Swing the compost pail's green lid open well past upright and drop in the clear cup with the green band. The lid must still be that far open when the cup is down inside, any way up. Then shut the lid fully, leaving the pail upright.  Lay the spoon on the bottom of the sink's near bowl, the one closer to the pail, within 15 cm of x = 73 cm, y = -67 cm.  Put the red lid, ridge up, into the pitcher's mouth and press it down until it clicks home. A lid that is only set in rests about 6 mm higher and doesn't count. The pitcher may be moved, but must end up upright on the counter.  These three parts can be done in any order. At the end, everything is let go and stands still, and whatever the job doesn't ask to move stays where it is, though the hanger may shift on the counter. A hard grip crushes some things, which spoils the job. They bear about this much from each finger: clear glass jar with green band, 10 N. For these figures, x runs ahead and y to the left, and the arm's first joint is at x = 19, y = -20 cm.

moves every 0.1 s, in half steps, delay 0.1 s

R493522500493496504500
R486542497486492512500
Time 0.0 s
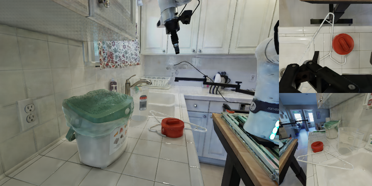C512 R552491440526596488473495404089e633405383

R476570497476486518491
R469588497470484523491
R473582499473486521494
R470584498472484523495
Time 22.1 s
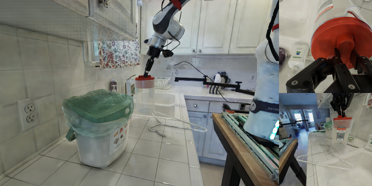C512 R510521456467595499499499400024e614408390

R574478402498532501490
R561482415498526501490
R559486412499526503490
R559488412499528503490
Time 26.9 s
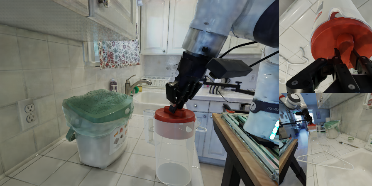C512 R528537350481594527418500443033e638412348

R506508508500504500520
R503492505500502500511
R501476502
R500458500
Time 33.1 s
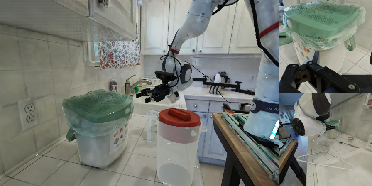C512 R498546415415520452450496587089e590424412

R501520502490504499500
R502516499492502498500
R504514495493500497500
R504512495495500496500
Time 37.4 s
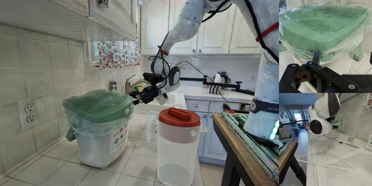C512 R484548409419519444443500582089e583429413

R483516507
R488514503
R493488500499500503500
R497462499499500506500
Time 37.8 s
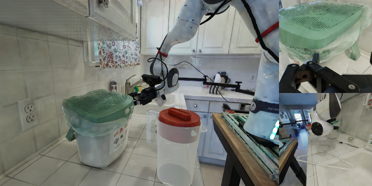C512 R481550410418518446445501583089e582431413

R502436499497500507500
R505418497496500508500
R507402496492500510500
R512392492492500513500
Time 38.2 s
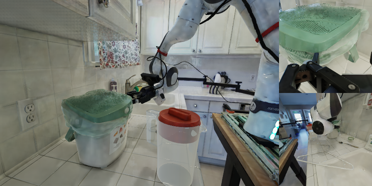C512 R479545411418516446445500584089e583429412

R507378488488500515500
R504368488485500520500
R493362490482500524500
R486360493481500525500
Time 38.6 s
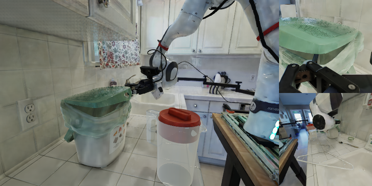C512 R476531410417507445445499583089e586426410

R477370498482500524500
R470378506484500523500
R460390512486498519500
R453398517488498515500
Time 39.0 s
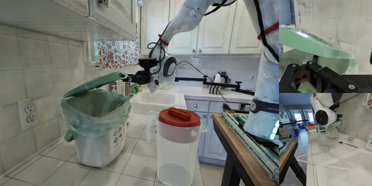C512 R470516410416495445445500584089e588424408

R444414521491498511500
R436426524492500510500
R427448525494500506500
R418472529
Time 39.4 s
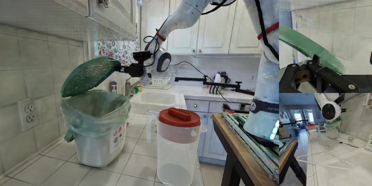C512 R461505413417489445445499584089e586425409

R412494530
R408508531
R409520530
R414526529
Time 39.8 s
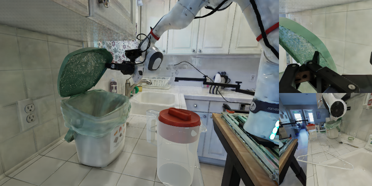C512 R449505416417489445445500584089e581430410

R436522524
R445522522
R454522521
R458518521
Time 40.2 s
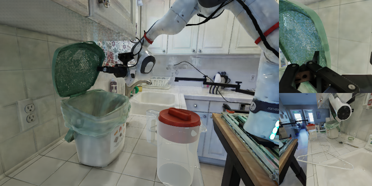C512 R440509418417489445445500584089e576437413

R470512516
R474510515
R477508513
R480506513
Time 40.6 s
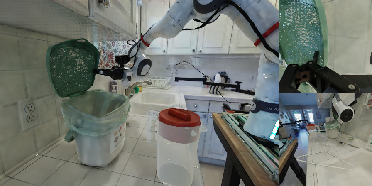C512 R436512420417488446445500584089e573441414

R482506512
R482508512
R483508511
R485506510
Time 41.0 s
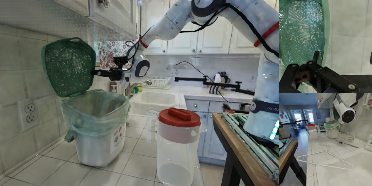C512 R433513421417488446445500584089e571444415

R490502509
R496498508
R497496507
R500494507
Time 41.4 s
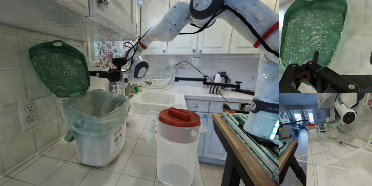C512 R432514421417488446445500584089e570446415

R502494506
R502496503
R504498502
R504498502
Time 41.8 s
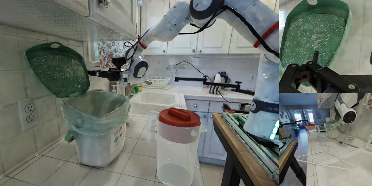C512 R431514422417488446445500584089e570446415

R506500501
R506500501
R506500501
R506500501
R504500499
R503498498
R503498498
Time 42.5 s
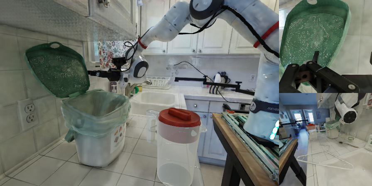C512 R432514422417489446445500584089e570446416

R502496496
R502496499
R502496499
R502496499
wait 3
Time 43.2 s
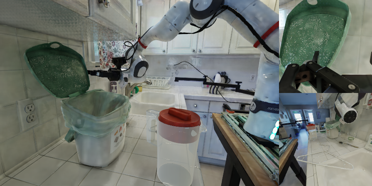C512 R432514422417489445445500584089e570445416

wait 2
R528504503
R554506509
R576522519503494491500
R589532529509490482500
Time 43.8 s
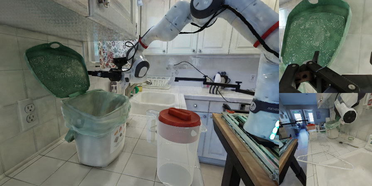C512 R436516423417491445445501583089e572444416

R576528526509490482500
R561534534508494480500
R548544535510496479500
R543560539513498477500
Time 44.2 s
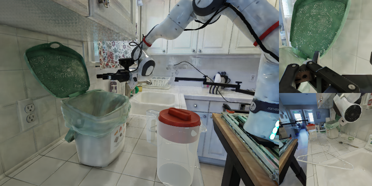C512 R446522429419503441441503581089e575441417

R537570548513502477500
R533574553513506477500
R530574555513508479500
R518556538510508486500
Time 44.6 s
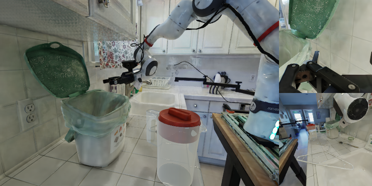C512 R452531437419516443443504582089e576441418

R517560539510508486500
R516568542510508486500
R519580550512510482500
R513566537508508487500
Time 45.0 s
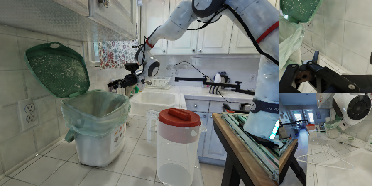C512 R456539445418525449448504585089e576441419

R513572537510508486500
R515578536512508482500
R516588542515508480500
R510572529513506484500
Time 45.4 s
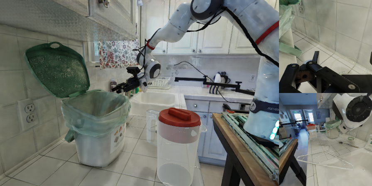C512 R460548451418534454453504588089e575443419

R507572522514504481500
R503570515514504481500
R501570512514504478500
R497566509514504481500
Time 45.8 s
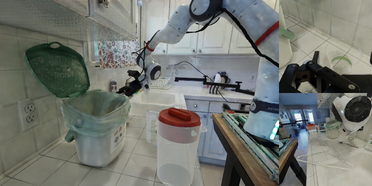C512 R463556455420544459456502590089e573444419

R494556506510502483500
R494550506508500487500
R494544506507500488500
R493542507508500490500
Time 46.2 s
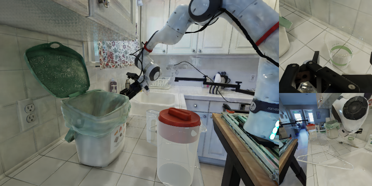C512 R464562455423551462457502590089e572445417

R490540507508500490500
R488540503508500490500
R488540503508500490500
R487536502506500491500
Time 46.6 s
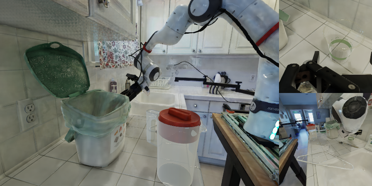C512 R465565456425555464458501591089e571445417

R485530503504500495500
R485524503
R486520504
R486520504
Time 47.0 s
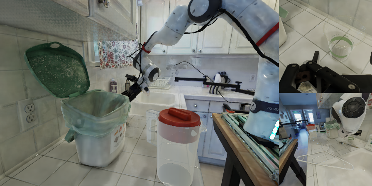C512 R465566456425557465458501591089e570446416

R485520503
R487518502
R490514499
R493508500
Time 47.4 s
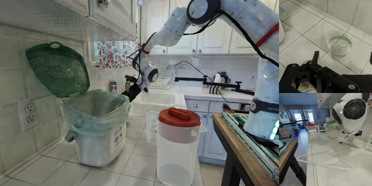C512 R464568456426558465458501591089e569447416

hold
R499496503
R502494503
R503494501
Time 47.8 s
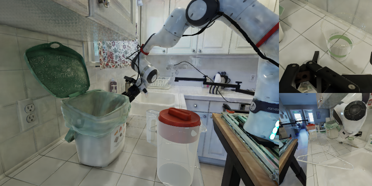C512 R463569456426558465458500591089e568448416

R503496498
R502496496
R502496496
R502496496
R502496496
R502496496
R502496496
R502496496
R502496496
R502496496
R502496496
R503496498
R502496499
hold
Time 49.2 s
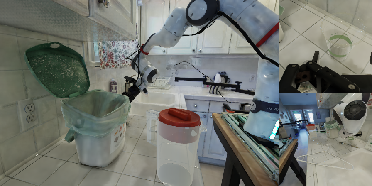C512 R463569456426558465458500591089e569448416

hold
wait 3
R482512498
R462522494
R446536488
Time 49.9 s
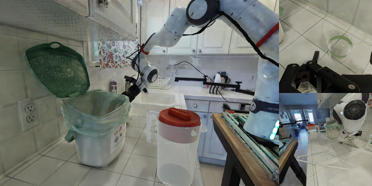C512 R463568455426557465458501591089e568449416

R437546489
R438552494
R443554497
R450550500
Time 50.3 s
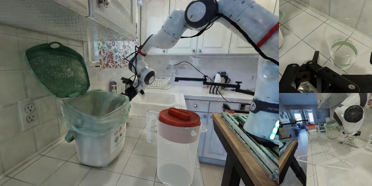C512 R457571451426557464457501590089e566452416

R453544502
R459538504
R467530508
R468530507
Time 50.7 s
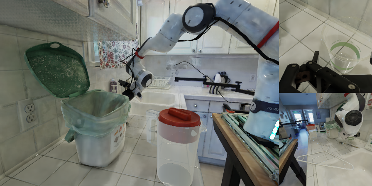C512 R453574450426557464457501590089e564456415

R470530506
R469532504
R468532502
R472530505
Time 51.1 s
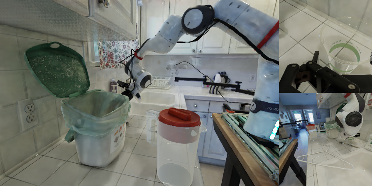C512 R451576450426557464457501590089e563458415

R476526507
R478524507
R481522508
R484520506503502498492
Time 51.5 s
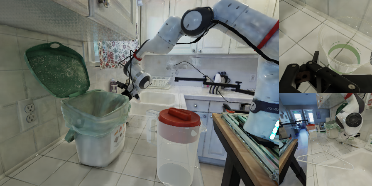C512 R450577450426557465458501591089e562460415

R489514505502500499492
R493506504502500499494
R498500504
R502496503
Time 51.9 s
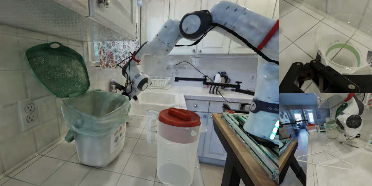C512 R448579450426558465458500591081e561462415

R504496502
R504496499
R505496497
R505496497
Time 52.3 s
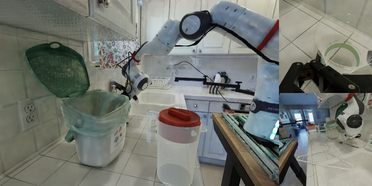C512 R448579451426558466458500591081e561462415

R504496495
R504496495
R505496497
R505496497
R505496497
R505496497
R505496497
R503496498
R503498498
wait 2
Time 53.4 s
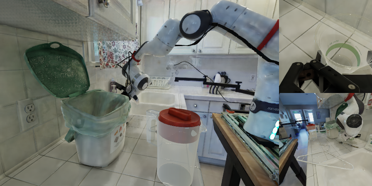C512 R448579451426558466458500591081e561462415

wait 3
R494484499
R492470498
R498450501
R509438503
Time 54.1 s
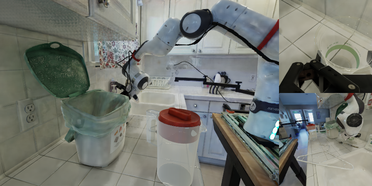C512 R447576451425557466458500591081e562459414

R530414494501500502500
R552394484501500504500
R569378466504500509500
R577366450506500516500
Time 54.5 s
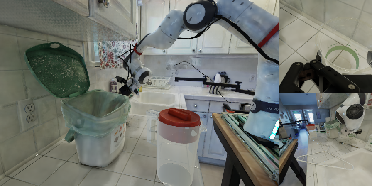C512 R450564450424556467460499592081e566449412

R584362439506500520500
R586362430507498522500
R587362425506498523500
R584362424505500525500
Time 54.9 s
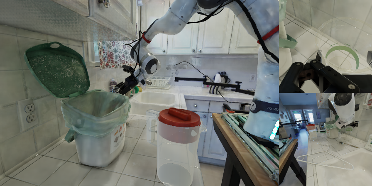C512 R460545443419550469461494592081e577432406

R581362419503500529500
R577364417502500532500
R571368409499500537500
R565374403495500542500
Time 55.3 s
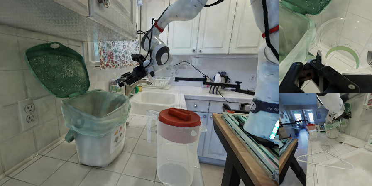C512 R469526431413538470464490593081e591418399

R556396404492502542500
R549416412490502538500
R542432416489502537500
R526454446493502526500
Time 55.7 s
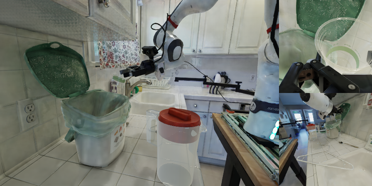C512 R477513416407519469467491594081e602411393

R529476449493504519500
R529494447490504514500
R535504433486504512500
R504512430488504508500
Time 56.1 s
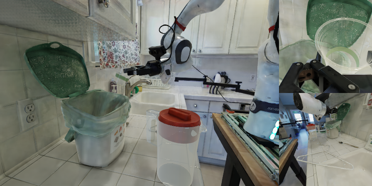C512 R482513407405511469469496595081e606410390

R471516432492504506500
R446512442494502506500
R421516454498500501500
R402528469503500498500
